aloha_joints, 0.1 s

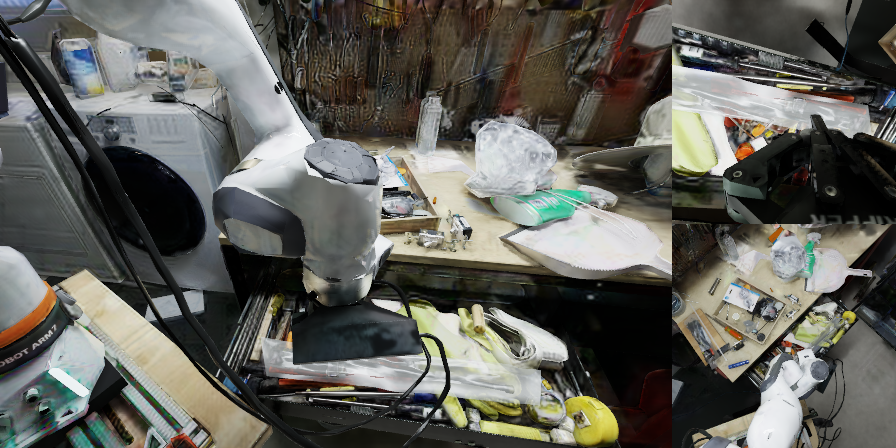R joints -37 12 -12 -148 23 157 -112, 275 -329 -32, 4 8 -100, -66 75 4, 0. Camera 35 -515 438, 65 48 -60, 59 -81 -1
[-0.638, 0.206, -0.212, -2.578, 0.404, 2.736, -1.960, 0.00]

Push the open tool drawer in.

[-0.668, 0.327, -0.219, -2.505, 0.437, 2.800, -1.941, 0.00]
